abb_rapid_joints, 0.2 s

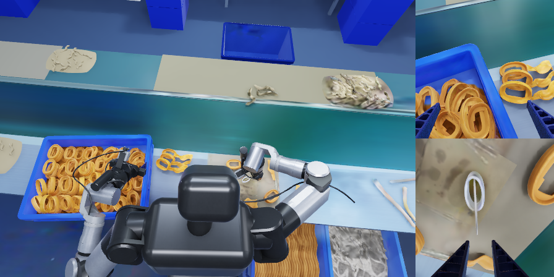R joints -66 -68 78 -111 -63 75 -138, 346 -283 75, 6 -13 -99, 92 40 1, 29. L joints 24 37 27 -142 55 59 98, 346 324 218, 79 -20 -58, -28 -96 -5, 103. Camera -83 -14 1275, 47 -1 -88, 1 -100 2
T_ROB_R: MoveAbsJ [-65.8,-67.7,77.6,-110.9,-63.3,74.7,-137.6], vmax, fine, tool0;
T_ROB_R: g_MoveTo 29.0;
T_ROB_L: MoveAbsJ [23.9,37.4,26.7,-141.9,55.1,59.4,97.5], vmax, fine, tool0;
T_ROB_L: g_MoveTo 103.4;

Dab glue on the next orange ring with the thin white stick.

T_ROB_R: MoveAbsJ [-65.7,-68.3,77.9,-111.9,-63.0,74.7,-137.9], vmax, fine, tool0;
T_ROB_R: g_MoveTo 27.6;
